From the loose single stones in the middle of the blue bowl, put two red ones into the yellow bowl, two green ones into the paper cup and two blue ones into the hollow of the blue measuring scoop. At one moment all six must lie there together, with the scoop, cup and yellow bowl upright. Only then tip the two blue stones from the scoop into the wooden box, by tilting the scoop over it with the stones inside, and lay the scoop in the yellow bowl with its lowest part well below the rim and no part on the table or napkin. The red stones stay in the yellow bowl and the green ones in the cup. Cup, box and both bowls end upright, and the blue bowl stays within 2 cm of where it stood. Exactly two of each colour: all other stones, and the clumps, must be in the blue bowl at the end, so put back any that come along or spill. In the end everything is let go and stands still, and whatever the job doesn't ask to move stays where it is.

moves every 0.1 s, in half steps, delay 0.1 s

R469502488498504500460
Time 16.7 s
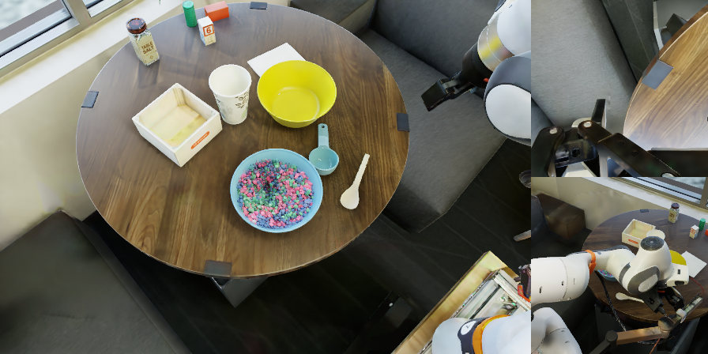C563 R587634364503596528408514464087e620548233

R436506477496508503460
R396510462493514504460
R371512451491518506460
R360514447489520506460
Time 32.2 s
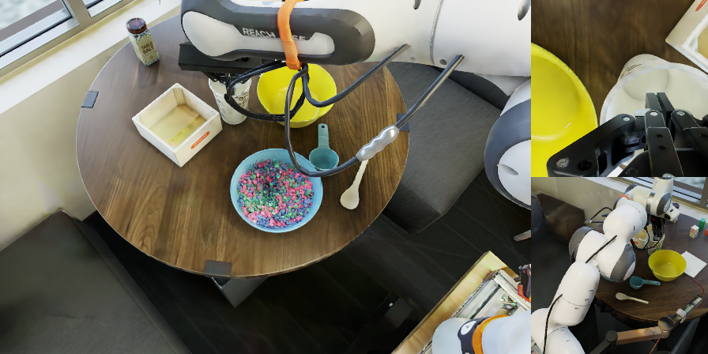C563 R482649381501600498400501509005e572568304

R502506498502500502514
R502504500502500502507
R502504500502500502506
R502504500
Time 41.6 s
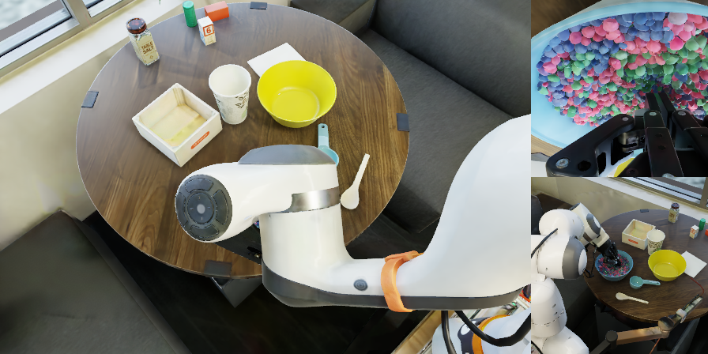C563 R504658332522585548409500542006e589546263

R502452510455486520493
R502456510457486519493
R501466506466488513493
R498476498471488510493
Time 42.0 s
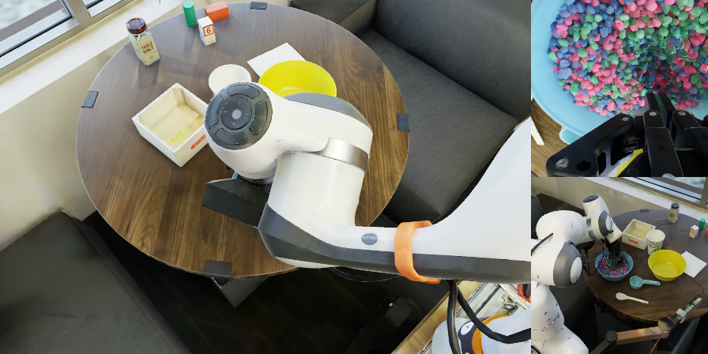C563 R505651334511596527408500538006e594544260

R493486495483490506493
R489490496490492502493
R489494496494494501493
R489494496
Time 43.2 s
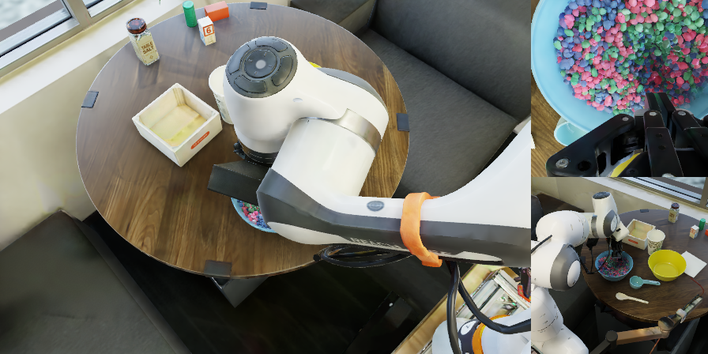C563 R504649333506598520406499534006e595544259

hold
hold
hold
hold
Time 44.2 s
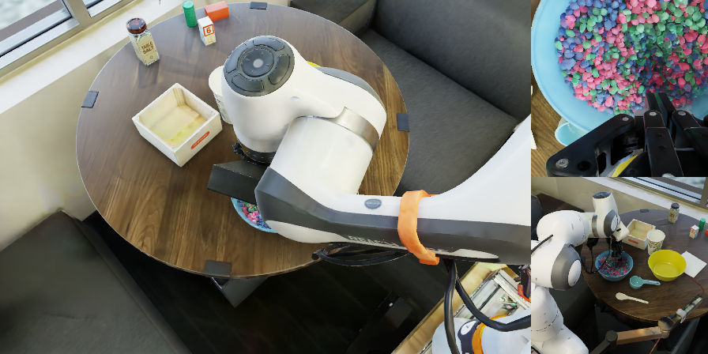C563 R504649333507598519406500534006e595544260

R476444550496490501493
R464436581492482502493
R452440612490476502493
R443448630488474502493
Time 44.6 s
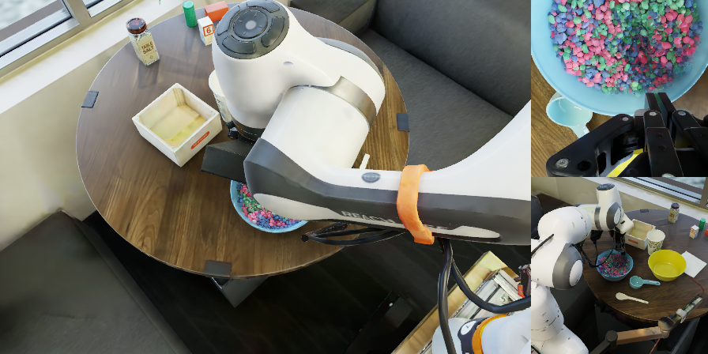C563 R501641339505598519404500528006e594545262

R438460633486474501493
R433468632484474501493
R432482624484478501493
R435492620484482503493
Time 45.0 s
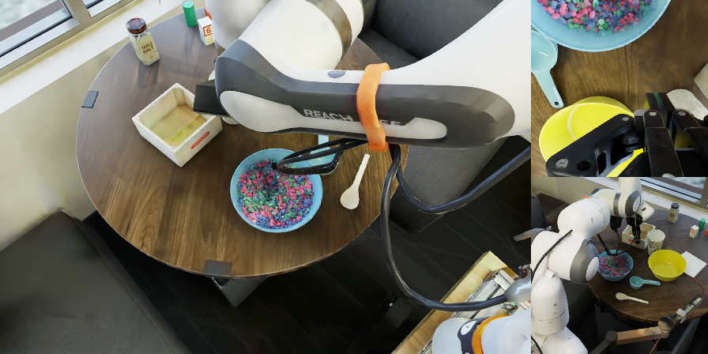C563 R494633358502599513401500516006e586548275

R440504606484488503493
R446512595484492501493
R453516581486496501493
R457516570488498500493
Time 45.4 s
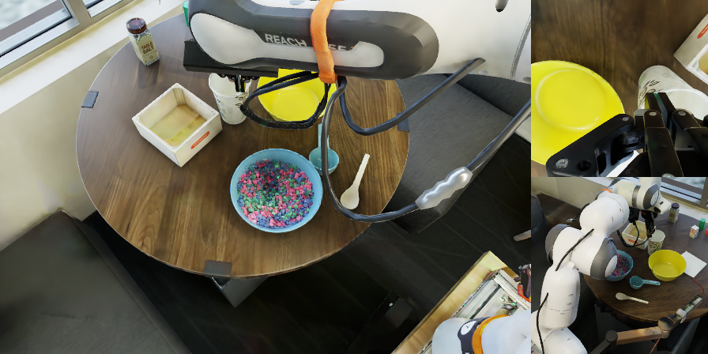C563 R487634373501600505400501509006e577557290

R464514554490498502493
R470508543492500502493
R479502529
R486498519
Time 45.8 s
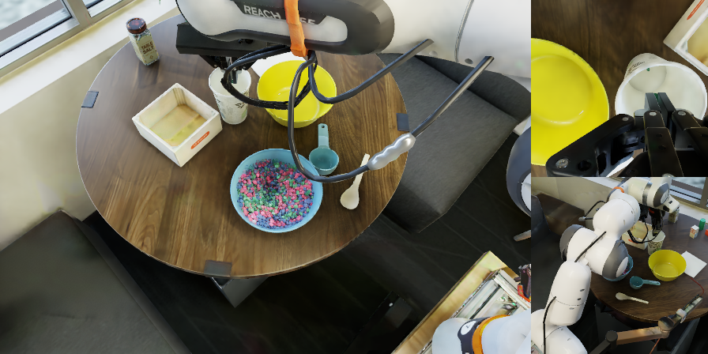C563 R484637379501600500400501509006e573563298

R490496510
R493494506
R496496503
R496496503
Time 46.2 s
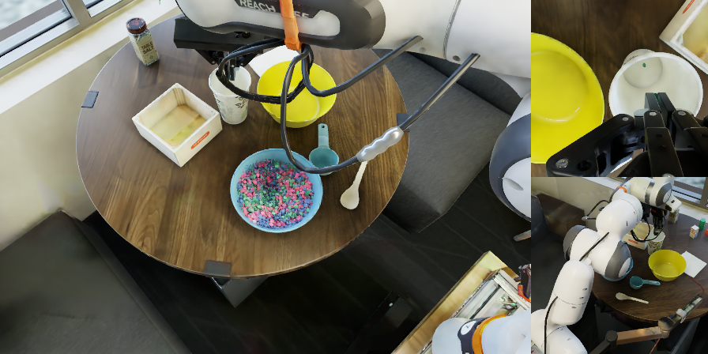C563 R483636381500600499400500509006e571565300

R496498501
hold
hold
hold
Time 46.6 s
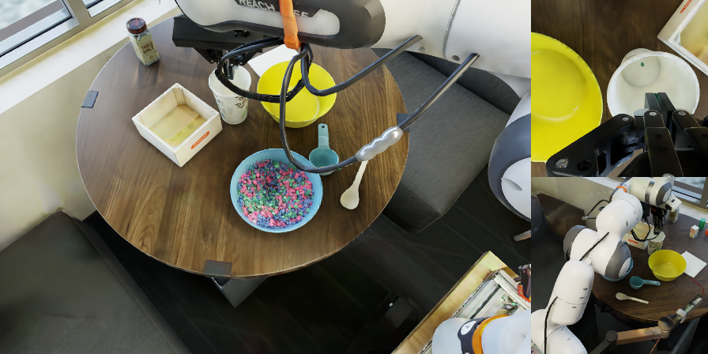C563 R482636381500600499400500509006e571565300

hold
hold
hold
hold
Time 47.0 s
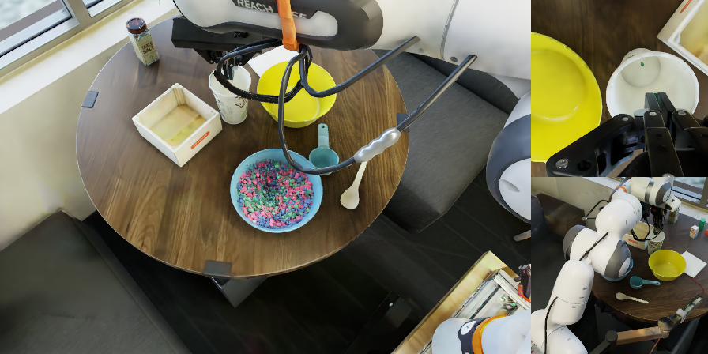C563 R482636381500600499400500509006e571565300

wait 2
R500522500
R500544500
R500558500
R500568502
R500562502
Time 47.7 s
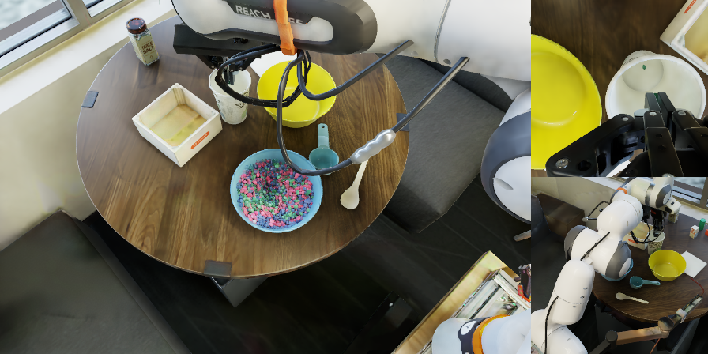C563 R482641381501600498400501509006e570566300

R502554500
R502540500
R502530498
R502518498
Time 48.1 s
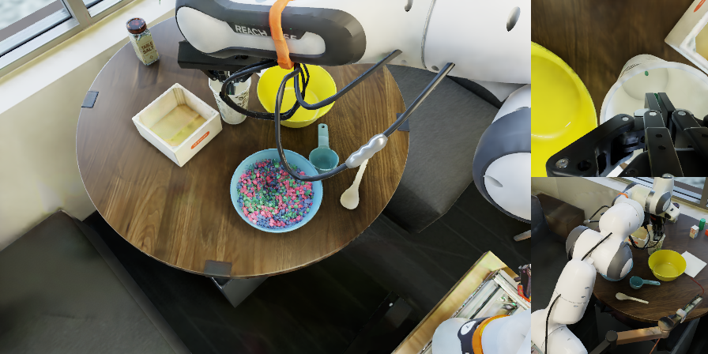C563 R482649381501600498400501509006e570567301

R502512500
R502508500505500503514
R502506500505500503505
R504506499504500501505
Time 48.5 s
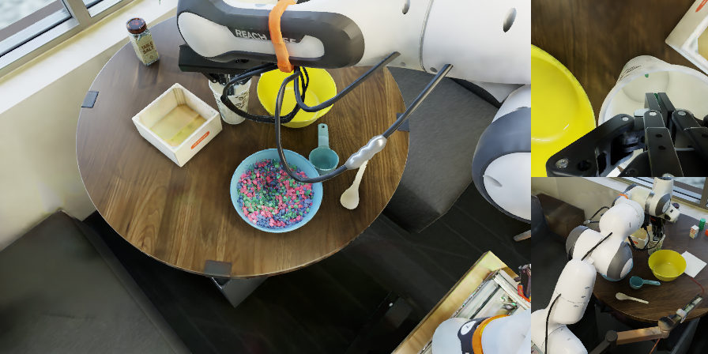C563 R482650381501600498400501509015e569567302

R505504497
R505502497
R507498496
R507496496
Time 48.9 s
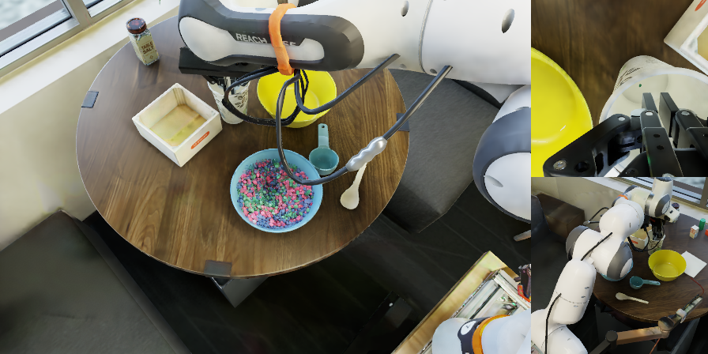C563 R481651381500600499400500509011e570567301

R508496498
R504498501
hold
hold
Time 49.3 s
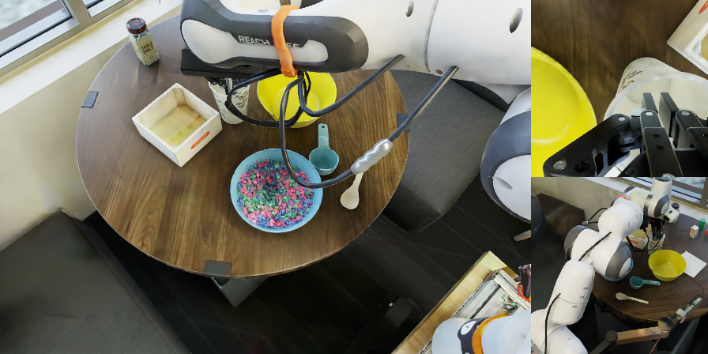C563 R482650381500600500400500508011e570566300

R498468502
R498436502
R504396491502502500500
R510368478504504499500
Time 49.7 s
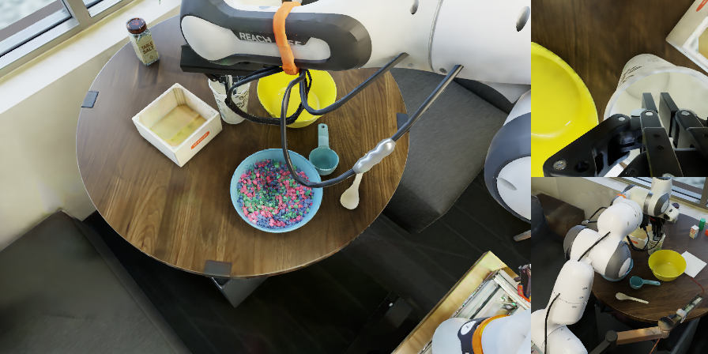C563 R482647381500600501400500508011e571565299

R526398437510508498500
R540438398517510494500
R556484366521512492500
R567512351527514492500
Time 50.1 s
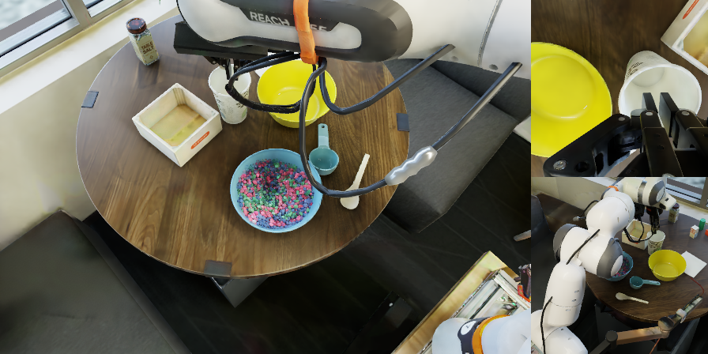C563 R485632375500600507401499512011e576557290

R578522345529514492500
R584522346529514494500
R586522352530514496500
R581522361530514496500
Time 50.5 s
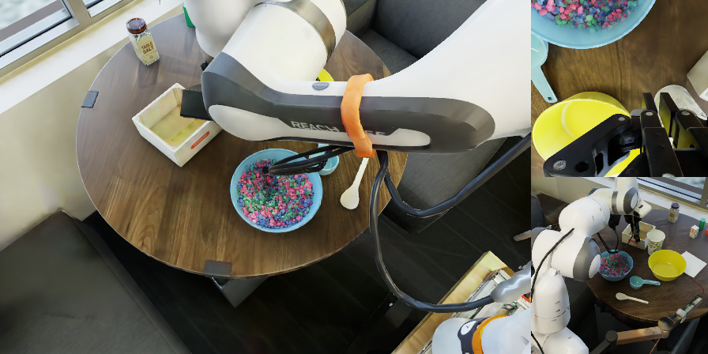C563 R494635351506597522402502520011e588547270

R568540386526512497500
R555558409522510499500
R533572444515506501500
R519580472508504500500
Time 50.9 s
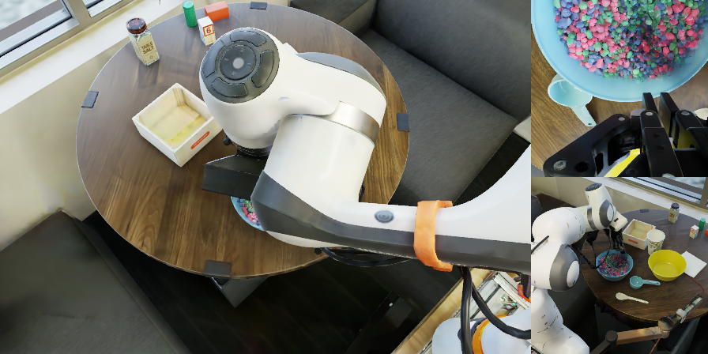C563 R504642335509594533403501525011e597544258

R504572491
R494562499
R484548503
R481538506
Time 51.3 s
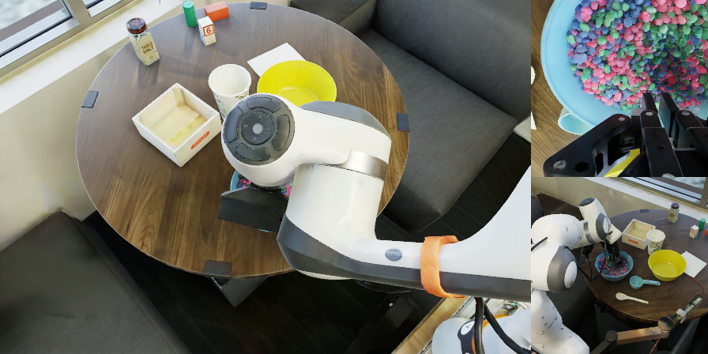C563 R507652333510593535403501526011e597544257

R479522508
R479512508
R481504508
R481500508
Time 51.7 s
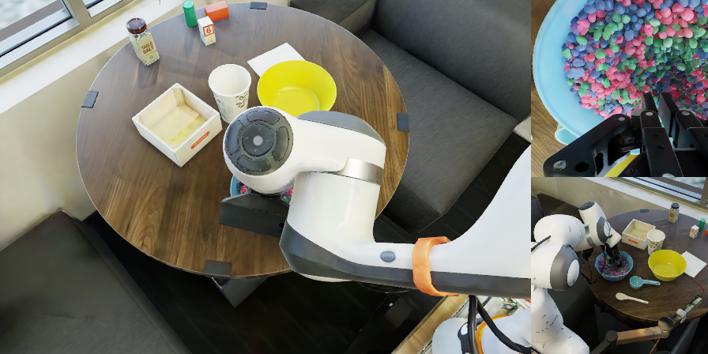C563 R507655332510593535403501526011e596544258

R481500508
R481500508
R484500510
R486500509
R487500507
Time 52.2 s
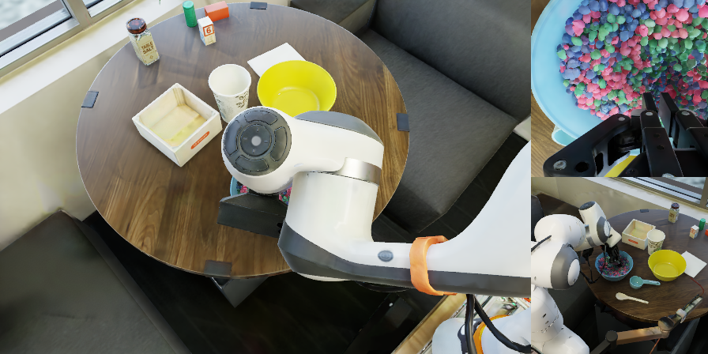C563 R506656333509593535403500526011e595544259

R493500504
hold
hold
R504498499
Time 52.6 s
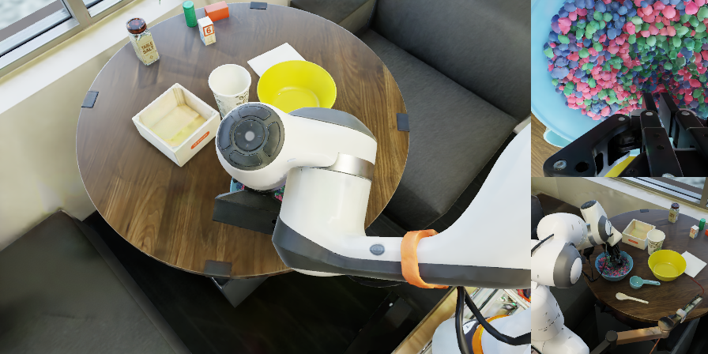C563 R504656334509593534403500526011e594544260

R504498499
R504498499
R504498499
R504498499
R504498499
R504498499
R504498499
R504498499
R504498499
R502498500
R502496498
hold
R502504498
R500512498
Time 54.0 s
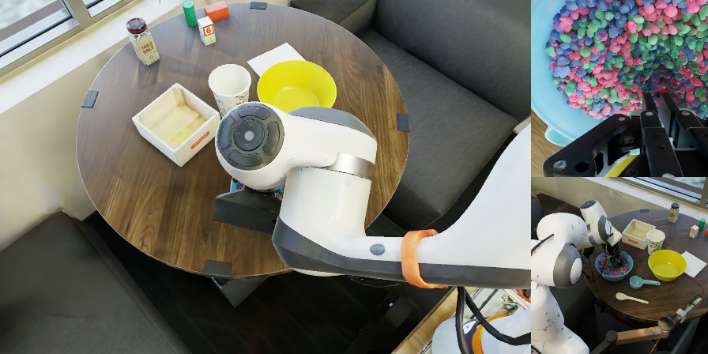C563 R504655334510593535403500526011e594544260

R500516498
R500520498
R499522496
R499524496
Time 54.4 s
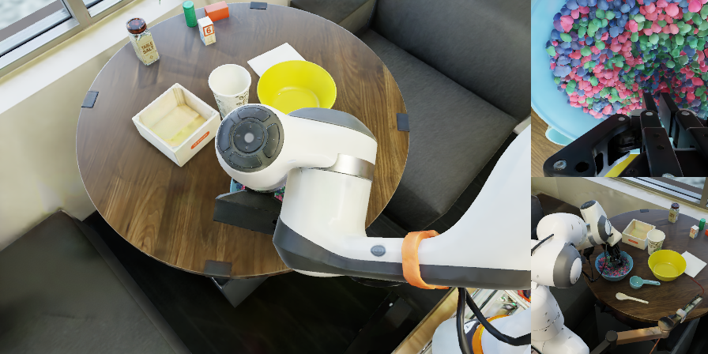C563 R505656334510593535404500526011e594544260

R497522496
R496520499
R496520499
R494518499
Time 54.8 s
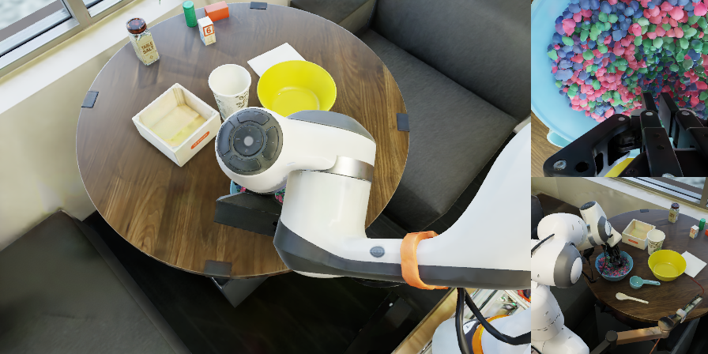C563 R505657334511593535404501527011e594545261

R494518499
R494516499
R494516499
R494514499
R496510499
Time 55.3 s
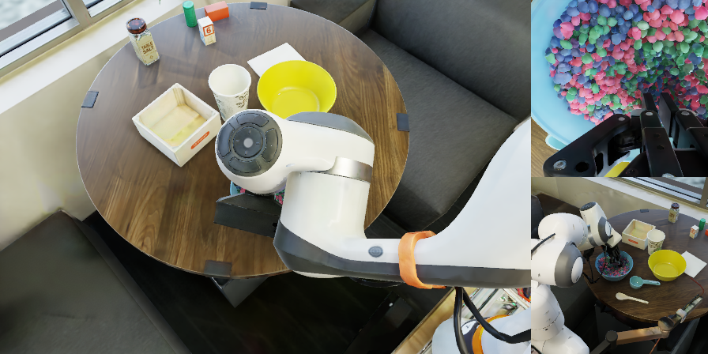C563 R505658333510593535404501526011e593545261

R498506500
hold
hold
hold
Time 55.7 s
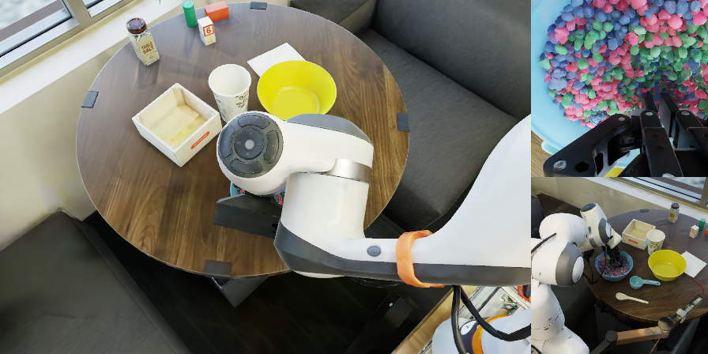C563 R504659333509593535403500526011e593545261

hold
R502500500500500500488
R502500500500500500488
R502500500500500500490
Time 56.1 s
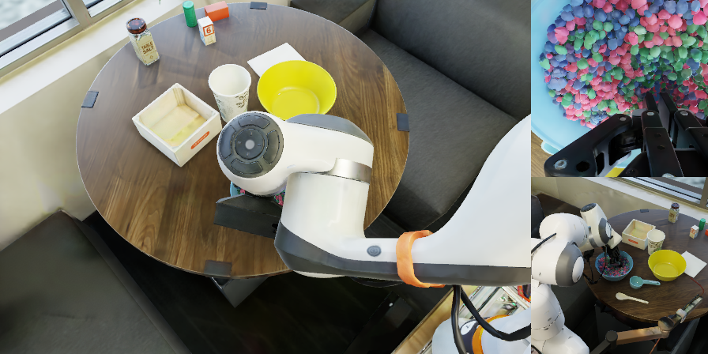C563 R504659333509593535403500526007e593545261

R502500500500500500495
R502500500500500500495
R502500500500500500495
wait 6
R500484500496498501495
R500468502492498502495
R500454502484494503495
R499440504475490505495
